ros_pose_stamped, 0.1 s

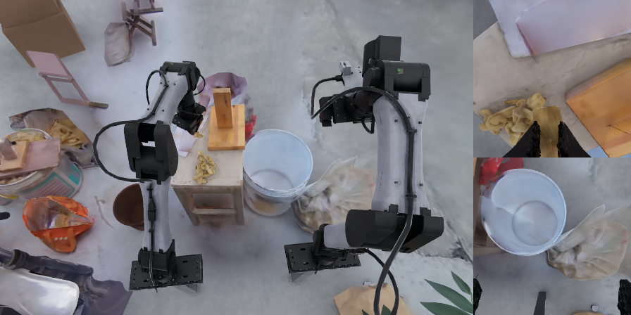R 277 -275 312, 46 -1 -89, 0 -100 1, 94. L 425 133 119, -2 1 -100, 77 -64 -2, 14. Camera -141 19 834, 53 -3 -85, -10 -100 -2
right_pose: {position: {x: 0.2770, y: -0.2749, z: 0.3119}, orientation: {x: 0.972, y: -0.001, z: 0.235, w: 0.003}}
right_gripper: {position: 0.0940}
left_pose: {position: {x: 0.4249, y: 0.1328, z: 0.1186}, orientation: {x: -0.904, y: -0.427, z: 0.007, w: 0.007}}
left_gripper: {position: 0.0142}

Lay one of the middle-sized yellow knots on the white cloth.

right_pose: {position: {x: 0.2769, y: -0.2748, z: 0.3119}, orientation: {x: 0.972, y: -0.001, z: 0.235, w: 0.003}}
left_pose: {position: {x: 0.4470, y: 0.1597, z: 0.1137}, orientation: {x: -0.905, y: -0.422, z: -0.049, w: -0.029}}
left_gripper: {position: 0.0129}
